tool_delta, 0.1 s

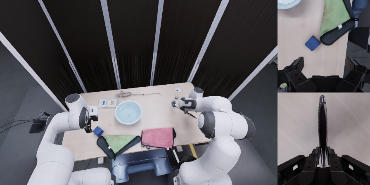R 449 1064 614, 2 100 2, -62 3 -79, 15. L -335 845 379, -1 100 0, 18 0 -98, 85. Camera 1149, 0 78 62, 100 0 0

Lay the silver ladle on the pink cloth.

R503509496497500500485
